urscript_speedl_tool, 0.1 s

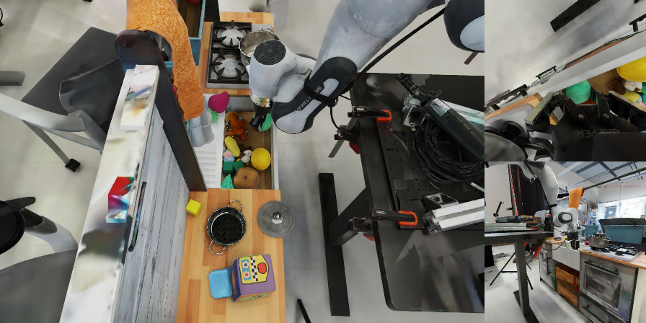R 76 829 574, 3 99 16, -47 16 -87, 57. Camera 786, 1 89 46, 100 -1 0

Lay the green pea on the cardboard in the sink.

speedl(in_tool([0.000, 0.000, 0.006, 0.00, 0.00, 0.00]), a=5)
rq_move(209)
